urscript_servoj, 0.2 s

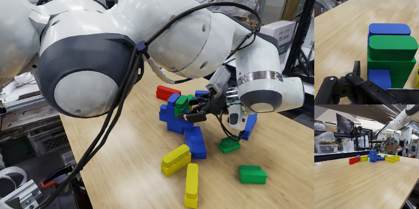R joints -26 63 17 -63 32 79 43, 608 29 92, -41 81 -42, 89 45 1, 88. Camera 233 -405 494, 43 71 -55, 83 -55 -6
servoj([-0.4477, 1.0921, 0.2898, -1.1038, 0.5660, 1.3744, 0.7419])
rq_move(0)

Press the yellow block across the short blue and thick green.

servoj([-0.4601, 0.9458, 0.3015, -1.1777, 0.5888, 1.3383, 0.7964])
rq_move(2)
